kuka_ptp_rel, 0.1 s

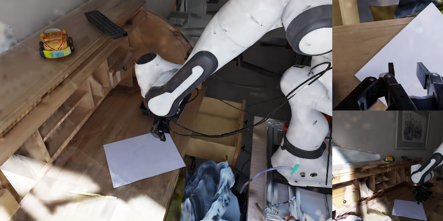R joints 62 24 -54 -132 23 135 -2, 476 51 81, -15 -8 -99, 10 99 -9, 34. Camera 266 716 803, 22 -73 -65, -96 -29 0

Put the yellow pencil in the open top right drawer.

PTP_REL {A1 -0.05, A2 0.98, A3 1.64, A4 2.68, A5 0.31, A6 0.32, A7 1.02}
GRIP(34.0)
